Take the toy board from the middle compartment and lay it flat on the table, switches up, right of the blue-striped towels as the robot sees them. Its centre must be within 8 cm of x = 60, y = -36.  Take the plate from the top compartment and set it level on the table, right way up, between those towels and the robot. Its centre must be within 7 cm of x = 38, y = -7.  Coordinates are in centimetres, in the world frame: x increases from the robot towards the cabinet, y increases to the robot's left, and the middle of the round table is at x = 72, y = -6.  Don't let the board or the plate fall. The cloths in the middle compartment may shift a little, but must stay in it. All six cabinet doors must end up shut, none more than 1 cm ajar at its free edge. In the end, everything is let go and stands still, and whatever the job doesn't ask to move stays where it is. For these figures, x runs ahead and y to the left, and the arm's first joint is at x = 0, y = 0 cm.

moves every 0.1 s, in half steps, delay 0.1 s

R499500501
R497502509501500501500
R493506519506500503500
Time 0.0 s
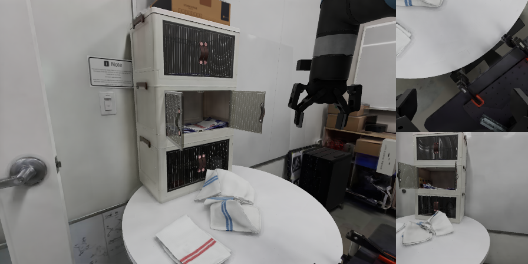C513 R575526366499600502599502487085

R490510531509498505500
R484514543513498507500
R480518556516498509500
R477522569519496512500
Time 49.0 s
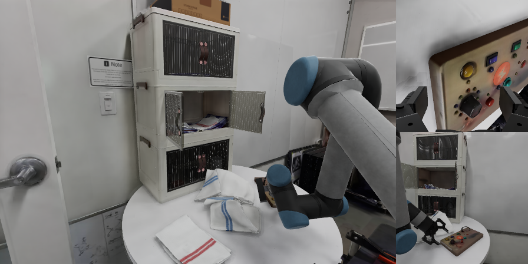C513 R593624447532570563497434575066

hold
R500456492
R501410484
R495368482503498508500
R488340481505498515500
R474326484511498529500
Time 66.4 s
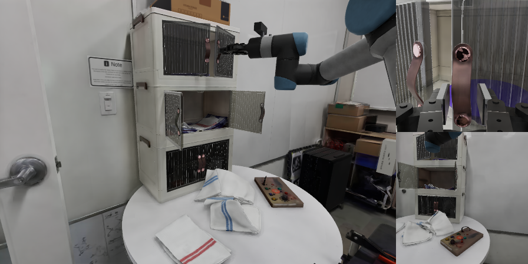C513 R527465470415500553553499585027

R490504507
R490504507
R490504507
R490504507
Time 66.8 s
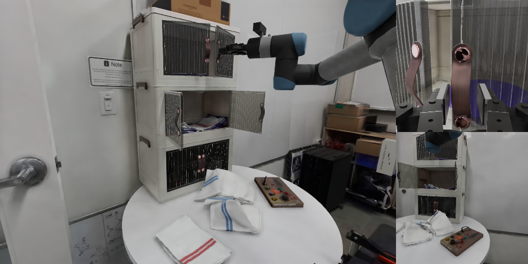C513 R526465470415500553553499585027

R490502507
R490502507
R489502509
R489504509
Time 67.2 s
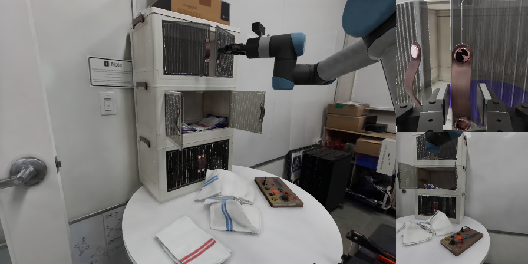C513 R525465471415500553553499585027

R489504509
R490504507
R493504504
R496504504
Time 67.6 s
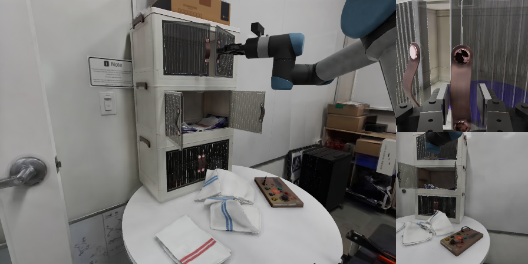C513 R524465471415500553553499585027

R496504504
R496504504
R497502503
hold
hold
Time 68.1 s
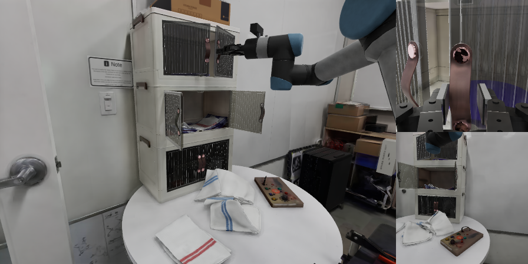C513 R524465472415500553553500585027

R500500500500500500473
R501500499500500500473
R501500499500500500473
hold
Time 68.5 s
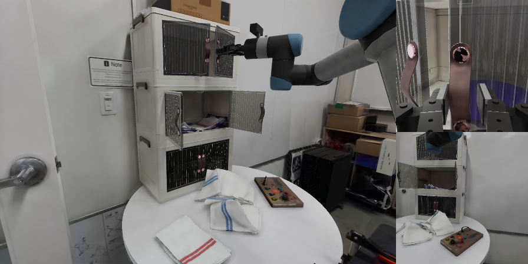C513 R524465472415500553553500585023

R501500499500500500482
R501500499500500500482
R501500499500500500482
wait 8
R510500495500494500490
R522500491500490500490
R528500488500488500490
